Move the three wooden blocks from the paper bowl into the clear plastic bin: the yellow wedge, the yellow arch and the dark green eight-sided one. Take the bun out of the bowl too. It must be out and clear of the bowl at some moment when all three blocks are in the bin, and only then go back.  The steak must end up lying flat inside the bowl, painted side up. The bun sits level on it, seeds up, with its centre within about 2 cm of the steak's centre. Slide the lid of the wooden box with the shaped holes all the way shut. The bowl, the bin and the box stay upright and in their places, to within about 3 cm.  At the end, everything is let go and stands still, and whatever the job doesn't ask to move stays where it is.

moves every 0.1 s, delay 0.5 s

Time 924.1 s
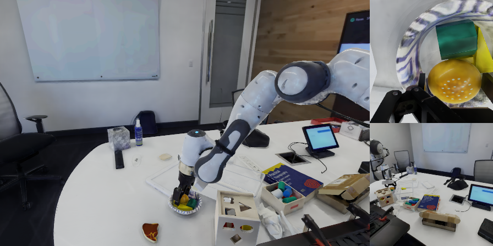C520 R501665439486599509447500415068e583523392

hold
hold
hold
hold
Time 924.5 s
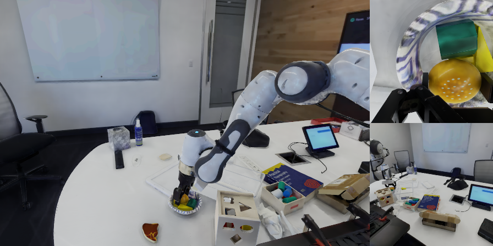C520 R501665439486599509447500415068e583523392

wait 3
R503490496
R507480493
R505466482
R503453471
R499453459
R497459450
R498468447
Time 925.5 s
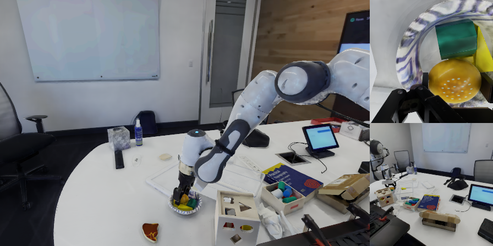C520 R501664439486599509446500416068e583521391

R499479447
R500486450
R500491453
R500496454
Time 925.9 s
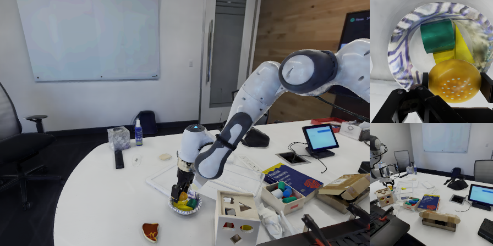C520 R498655431486599509446500416068e582514388

R500499455
R500502455
R502499469
R502504472
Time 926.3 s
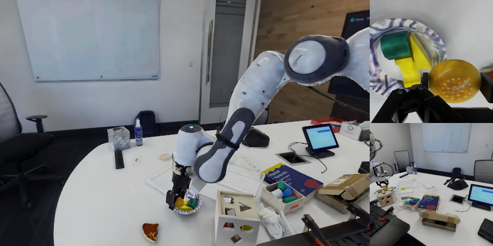C520 R495652417487599508446500416068e579508382

R501510473
R501515472
R500514477
R500517483501498502490
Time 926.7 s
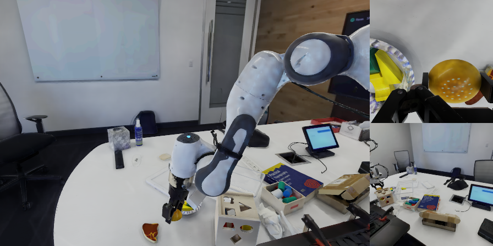C520 R493656401488599508446500416068e574507374

R500518491501499503490
R499518496501499503490
R498515498501499503490
R496514500501499503490
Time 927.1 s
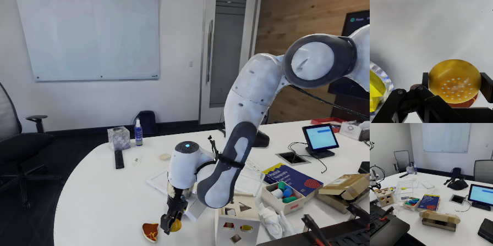C520 R493659393488599509446501416068e570508369

R495512501501499503490
R495511501501499503490
R495511501500499503490
R495508501500499503490
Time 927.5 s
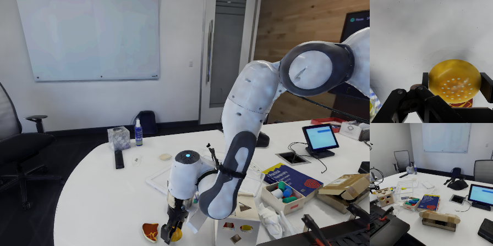C520 R494664390489599509446501416068e567511367

R495505501500499503490
R495502501501499503490
R495501501501499503490
R497500501
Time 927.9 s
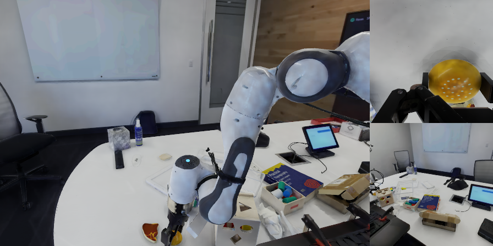C520 R494668389489599509446501416068e566514367

R499501501
hold
R499503501
R498505501
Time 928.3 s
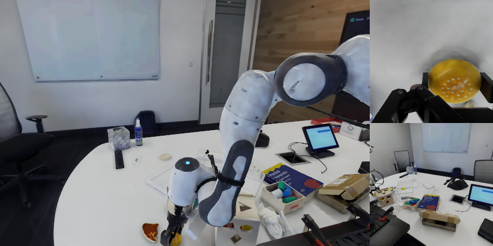C520 R493669390487599509446501416068e566515367

R498504501
R499503501
R499502501
hold
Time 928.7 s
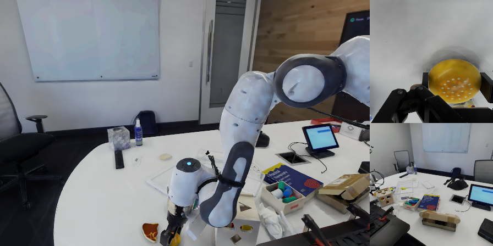C520 R493669390486599509447500415068e566516367

R500500500500500500514
R500500500500500500512
R500500500500500500512
R500500500500500500507
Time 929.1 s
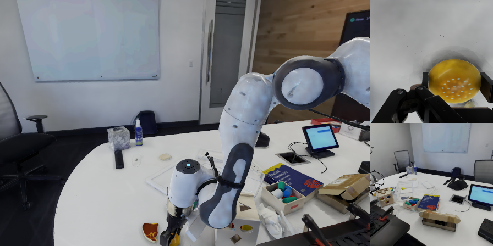C520 R492670390486599509447500415068e565517367

hold
hold
hold
hold
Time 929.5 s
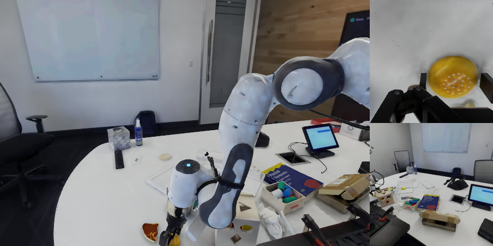C520 R492671390486599509447500415080e565517367

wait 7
R505489500
R509478499
R515464514499498499500
R522451528498496497500
R527450538497494496500
R531455541496492494500
R531463539496491494500
R525473525496492494500
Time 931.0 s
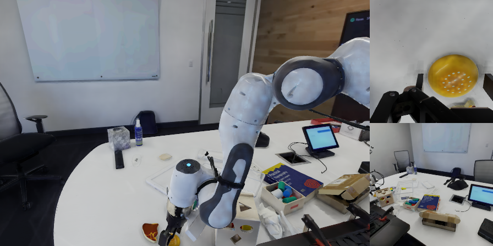C520 R492669391485598510447500415080e567515369

R524479522497491494476
R523482522497491494476
R524482527496490493479
R520484524496492494488
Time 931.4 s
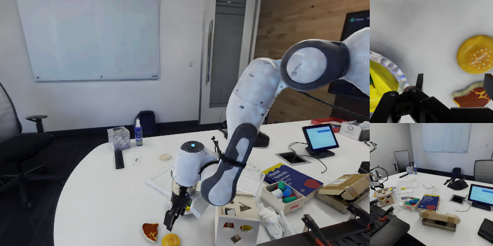C520 R497658406486599508449500414080e574509376

R520487528496492495500
R520491527496492495500
R519494525496492495500
R515496521496492495500
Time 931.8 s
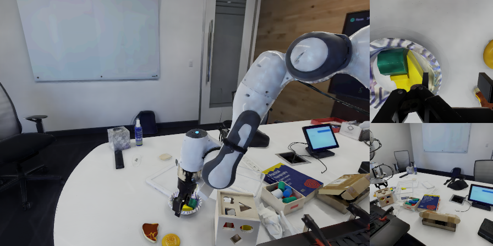C520 R503655415490599506454501411058e581506383

R509498512496494497500
R505504505496495497500
R502509500496496498500
R501511499495496498500
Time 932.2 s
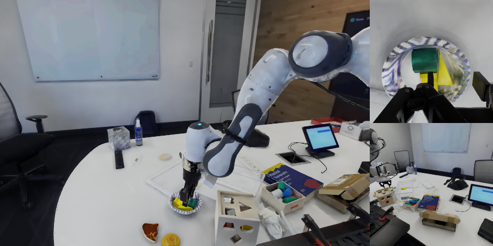C520 R509653426493600505459502409056e586506388

R501511499496496498500
R501510500496496498500
R501508500496496498500
R501504499496497499500
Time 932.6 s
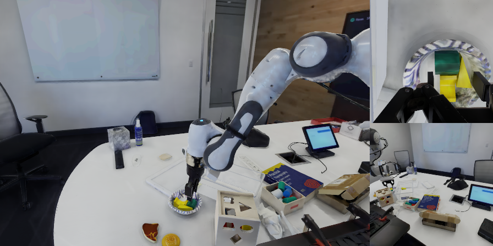C520 R512653431495600505462503408056e588507390

R500501498497497499500
R500499497497497499500
R499498496497497499500
R499498496497497499500
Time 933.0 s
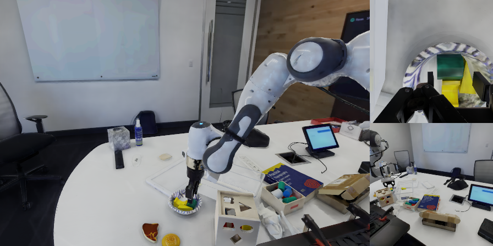C520 R512657432496600504463502407056e588510391

R499499496497497499500
R498501496497498499500
R498504497497499499500
R498504499
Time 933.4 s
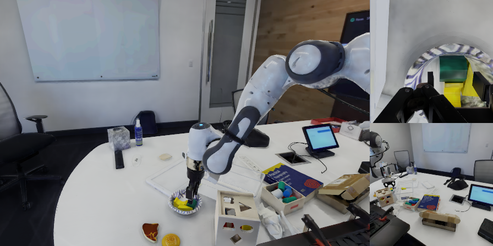C520 R513657433496600504463502407056e588511392

R499504499
R499503499
hold
hold
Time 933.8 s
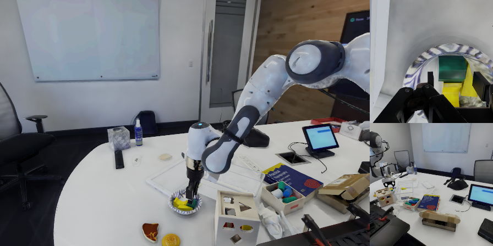C520 R512657432496600503465502406056e588511392

hold
hold
hold
hold
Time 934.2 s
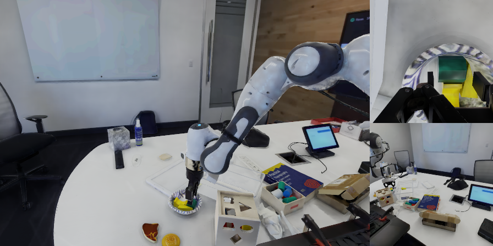C520 R512659432497600502465501406056e587512392

hold
R501503500
R501506499
R501505500
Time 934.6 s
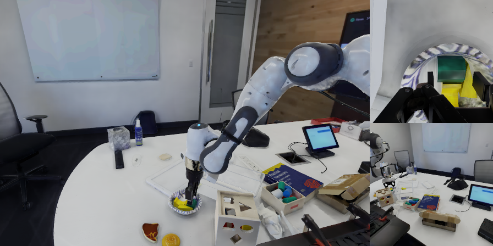C520 R512658432497600501465500406056e587512392

R500507500
R500508501
R500507502
R499505502
R499503502
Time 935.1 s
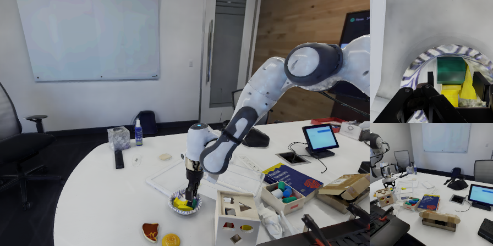C520 R512659432497600501465500406056e587513392

R499501503
R499500503
R499500502
R500500502
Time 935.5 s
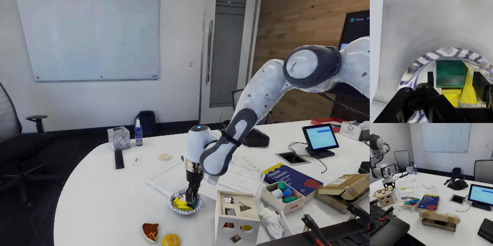C520 R513661431497600500465499406056e587514393

hold
hold
R500500502501501501460
R500500501501500501460
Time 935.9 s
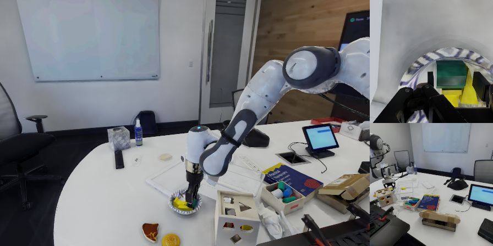C520 R512661432497600500465499406056e587514393

R499500501501500501460
R500500499501500500460
R500501499500500500461
R500501498500500500461
R500501499500500500461
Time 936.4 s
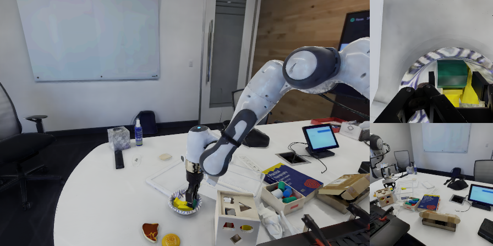C520 R512661432497600501465500406043e587515393

R500500499
R500500499
R500500499
R500500499
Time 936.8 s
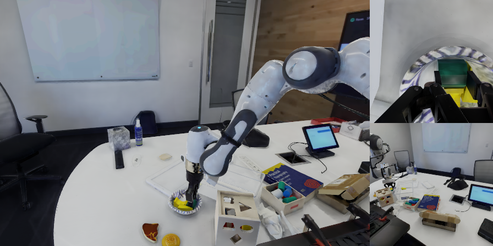C520 R512661432497600501465500406039e587514392

R500500499
R500500499
R500500499
R500500499
R500500499
R500500499
R500500499
R500500499
R505489496
R509478493
R510465493
R510454495
R510437503
R510426508
R519422517
R528422524497500497490
R536435527497500497490
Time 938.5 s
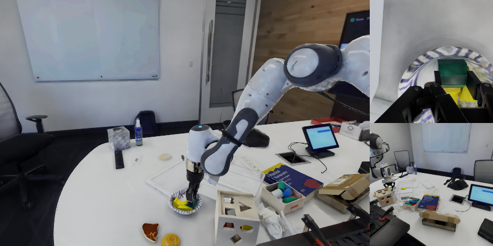C520 R512658432496600502466500406039e588510392

R539449526497500497490
R539461524497500497490
R529474512496499497490
R528481513496499498490
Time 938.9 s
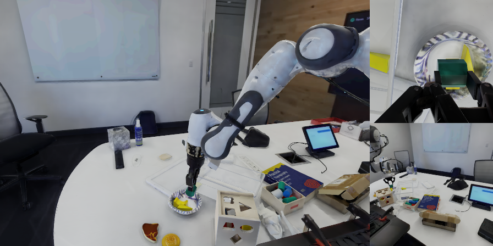C520 R513639438494600504464501407039e593500390

R529486516496499498490
R533487523497499498490
R527488518497499498490
R526495521497499498490
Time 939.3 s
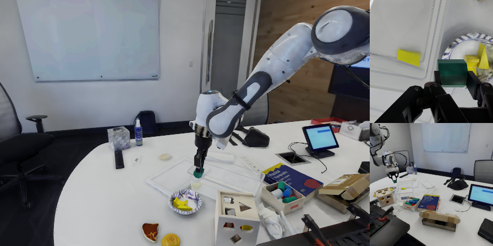C520 R522628450495600504463502407039e601493390

R525503522497499498490
R526510526497499498490
R520510521496500498490
R517521519496500498490
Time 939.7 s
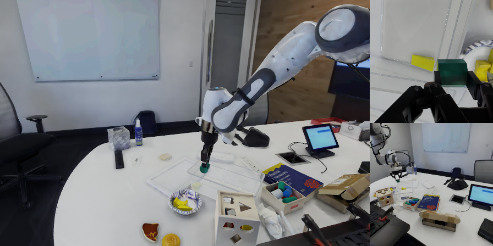C520 R529627457495600504464502407039e605492392

R513529518497500499490
R513537519497499499490
R509529516
R505533515
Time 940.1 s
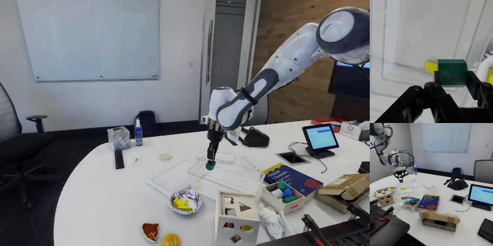C520 R535628462495600504464502407039e607493394

R502535513
R501537512
R500531511
R499528510
